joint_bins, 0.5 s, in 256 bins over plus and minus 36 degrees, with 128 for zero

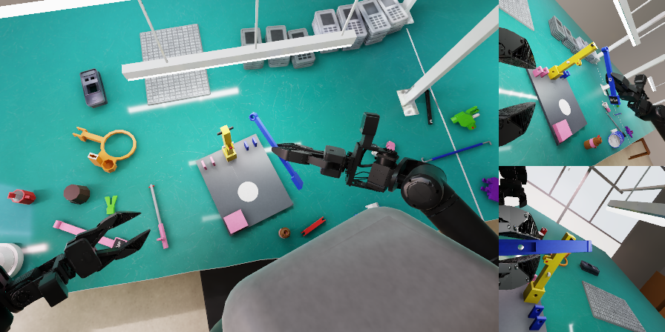R joints 12 -42 10 -116 -80 31 24, 383 -66 190, 46 88 -12, 48 -36 -80, 20. L joints -32 83 -90 -74 14 -74 -2, 275 299 152, 36 -89 -27, -85 -20 -48, 45. Camera 168 51 861, 27 -6 -96, -21 -98 0

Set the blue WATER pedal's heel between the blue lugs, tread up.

135 147 139 137 108 126 139 0 128 128 128 128 128 128 128 127
